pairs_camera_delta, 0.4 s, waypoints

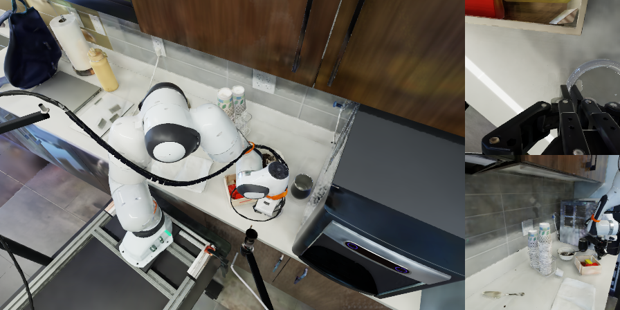R 144 243 1143, -1 57 82, 94 -27 20, 7. Camera 1106, 0 -57 -82

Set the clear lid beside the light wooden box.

position x=+10 y=+2 z=+3 rotation rx=-0.3 ry=+0.0 rz=-0.5 grip=-4
